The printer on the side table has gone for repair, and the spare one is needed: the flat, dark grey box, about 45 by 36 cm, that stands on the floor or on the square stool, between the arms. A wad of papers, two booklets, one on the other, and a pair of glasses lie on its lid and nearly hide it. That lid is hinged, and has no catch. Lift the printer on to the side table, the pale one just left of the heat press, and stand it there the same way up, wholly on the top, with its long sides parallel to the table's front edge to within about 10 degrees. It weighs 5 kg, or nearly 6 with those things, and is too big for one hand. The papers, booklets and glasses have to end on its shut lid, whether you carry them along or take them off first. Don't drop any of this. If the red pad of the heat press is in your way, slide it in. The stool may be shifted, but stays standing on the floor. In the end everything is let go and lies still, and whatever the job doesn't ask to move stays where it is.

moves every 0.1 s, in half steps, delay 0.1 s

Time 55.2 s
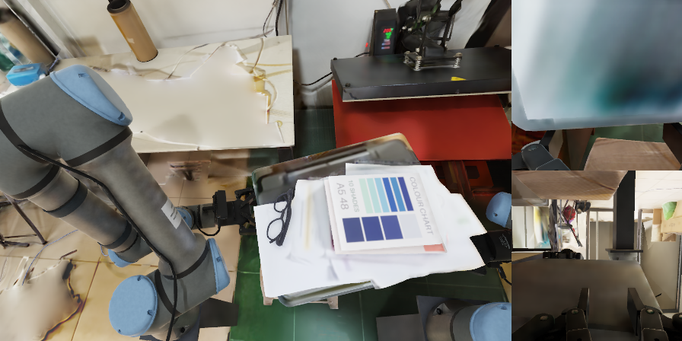C560 R588706294401515497503502400036 L482708331597518514514499401086

R512472505500502500500 L512472507
R510472503 L512472507
R508472504 L508474508
R506472504500502500500 L508474508
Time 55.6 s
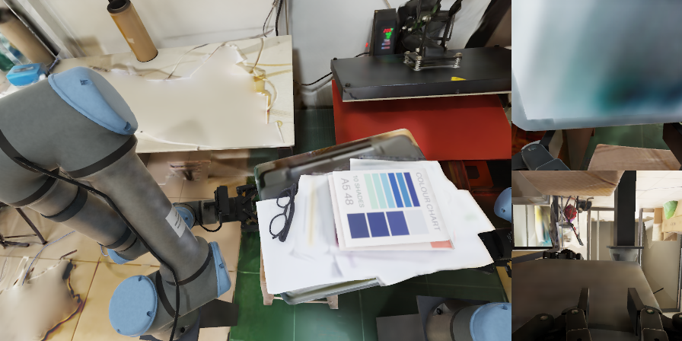C560 R590702295401515498502502400036 L484703332597519514514499401087

R506472504 L506474508502500502500
R504472504 L503472510
R500472504500502502500 L501472510502502502500
R498472506 L499472512
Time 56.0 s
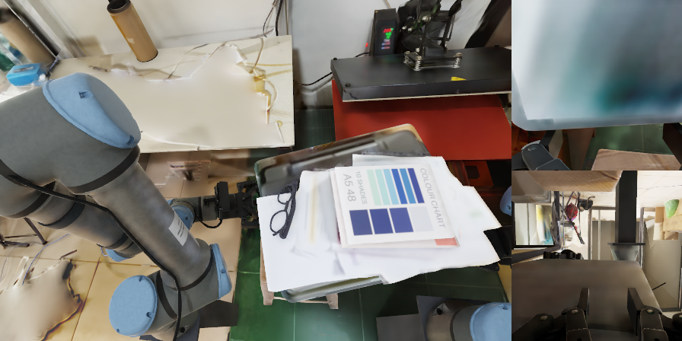C560 R590698295401515499502502400036 L485699334597520513514499401086

R496472506 L497474514
R496472508500502500500 L495474514500500502500
R494472508 L493474516
R492472508500504500500 L493472518500502502500
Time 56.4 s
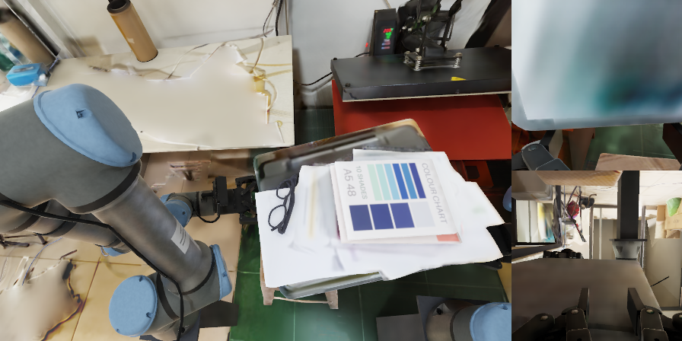C560 R590693296401514500501502400036 L485695335597521512513499401086

R490472507 L491474517
R487472509 L489474517502502502500
R485472511 L487474517
R483472511500502500500 L485474519502502504500
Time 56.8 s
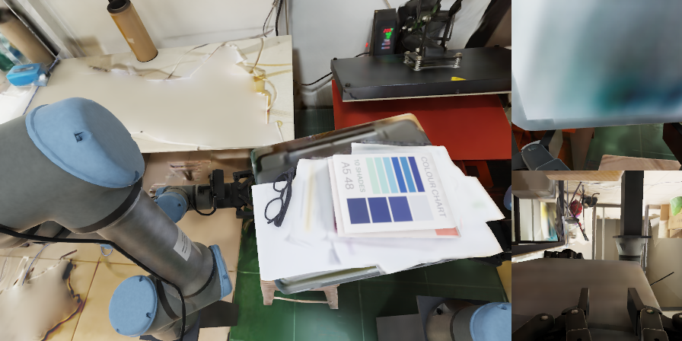C560 R588689298401514501499502400036 L483691338597522511511498401087

R481472511 L483474521
R481472511 L483474521
R487480509500502500500 L489482515
R487482509 L489482517
